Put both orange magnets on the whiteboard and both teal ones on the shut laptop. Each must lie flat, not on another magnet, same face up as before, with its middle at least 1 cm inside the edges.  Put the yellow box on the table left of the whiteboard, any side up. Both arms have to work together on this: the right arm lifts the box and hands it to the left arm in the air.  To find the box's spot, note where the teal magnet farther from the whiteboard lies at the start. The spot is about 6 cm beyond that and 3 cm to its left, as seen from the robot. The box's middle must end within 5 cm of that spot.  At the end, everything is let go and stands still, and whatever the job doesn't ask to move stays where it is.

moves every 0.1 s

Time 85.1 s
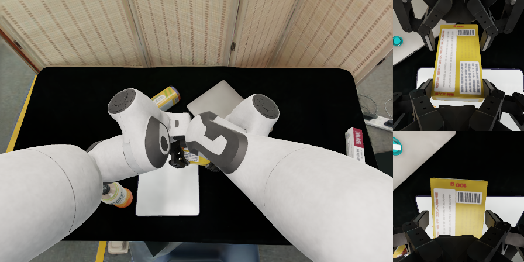C566 R505690313464593500503501400084e542554228 L489684313535594499503498400070e440552227

R501501499
hold
hold
R505489500
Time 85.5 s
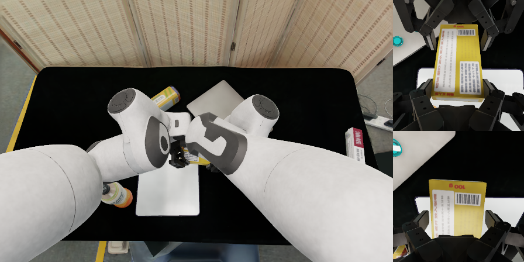C566 R505691313465594500503501400084e543554228 L489684313535594499503498400070e440552227

R510478500
R517468499499501499500 L489501501
R522461497499501499500 L477503503
R525462494498501495500 L463505505
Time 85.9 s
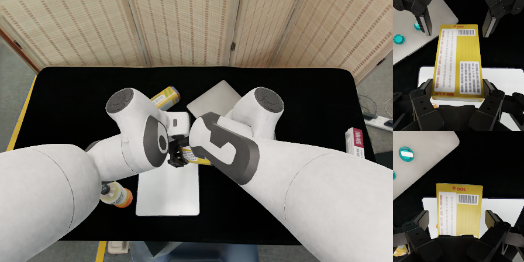C566 R509684314469595501503502400084e547552224 L487684314535594500504499400070e440552227

R525466491498501492500 L452507505
R524471490497501490500 L448508504
R525476490497501488500 L447508502
R527480490497501486500 L449508500
